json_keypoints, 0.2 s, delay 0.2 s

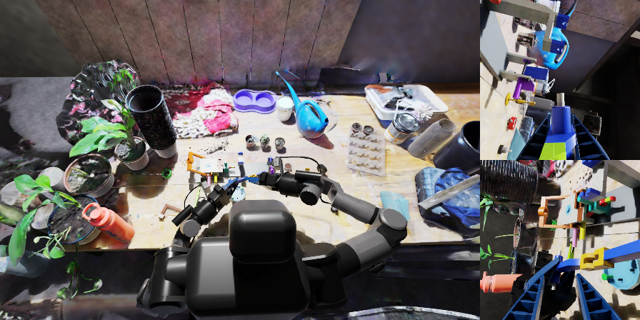R 383 -31 182, 37 83 -41, 12 -48 -87, 35. L 392 22 148, 73 -69 0, 17 19 97, 20. Camera -89 27 1154, 51 -2 -86, -3 -100 1
{"right": {"points": [339.0, -130.5, 231.2, 380.2, -17.5, 205.3, 386.5, -43.9, 157.7]}, "left": {"points": [304.9, 104.2, 148.0, 395.7, 25.7, 167.5, 388.8, 18.2, 129.0]}}

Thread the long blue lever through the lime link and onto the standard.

{"right": {"points": [299.8, -122.3, 200.0, 376.0, -25.7, 192.6, 368.8, -40.1, 139.4]}, "left": {"points": [304.8, 104.1, 147.9, 394.0, 23.9, 158.0, 390.5, 20.1, 138.6]}}
